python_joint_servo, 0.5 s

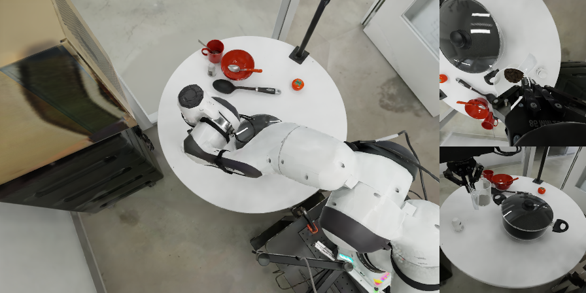R joints 28 39 -9 -91 0 128 30, 654 228 222, 0 -9 -100, 16 98 -9, 3. Camera 355 367 1170, 23 -15 -96, -56 -83 0
arm.servo_j([0.487, 0.688, -0.155, -1.580, 0.005, 2.226, 0.530])
arm.gripper.move(0.003)

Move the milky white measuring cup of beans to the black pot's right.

arm.servo_j([0.362, 0.364, -0.239, -1.968, -0.010, 2.288, 0.308])
arm.gripper.move(0.000)
